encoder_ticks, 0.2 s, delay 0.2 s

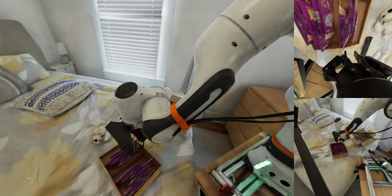R joints 67 34 -9 -110 -15 140 141, 364 499 134, 20 -16 -97, 93 33 14, 36. Camera 26 615 624, 74 -36 -56, -42 -91 4
2807,2435,1943,793,1882,3643,3653,36

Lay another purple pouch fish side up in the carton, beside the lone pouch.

2822,2488,1922,824,1870,3678,3699,37
